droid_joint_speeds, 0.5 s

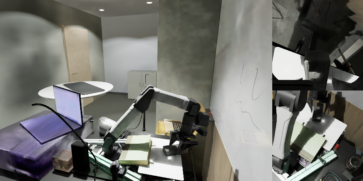R joints 14 131 115 -84 2 -17, 356 69 84, -15 -8 -98, 52 -86 -1, 74. Camera 367 -680 585, -27 93 -25, 96 28 0

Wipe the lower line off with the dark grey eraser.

[0.00, 0.00, -0.01, 0.01, 0.00, 0.00, 0.00]
